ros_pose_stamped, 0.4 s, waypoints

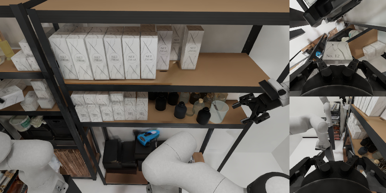R 180 -621 321, -1 77 -64, 100 0 -1, 85. L 361 647 243, 36 -10 -93, 52 85 11, 75. Camera -326 -200 869, 75 1 -66, 1 -100 0
right_pose: {position: {x: 0.1802, y: -0.6208, z: 0.3208}, orientation: {x: -0.641, y: -0.640, z: -0.297, w: 0.303}}
right_gripper: {position: 0.0850}
left_pose: {position: {x: 0.3606, y: 0.6471, z: 0.2426}, orientation: {x: 0.277, y: 0.942, z: 0.004, w: 0.189}}
left_gripper: {position: 0.0755}

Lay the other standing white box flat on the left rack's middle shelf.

right_pose: {position: {x: 0.1803, y: -0.6208, z: 0.3207}, orientation: {x: -0.641, y: -0.640, z: -0.296, w: 0.303}}
left_pose: {position: {x: 0.4412, y: 0.7142, z: 0.1890}, orientation: {x: -0.006, y: 0.963, z: -0.009, w: 0.271}}
left_gripper: {position: 0.0550}
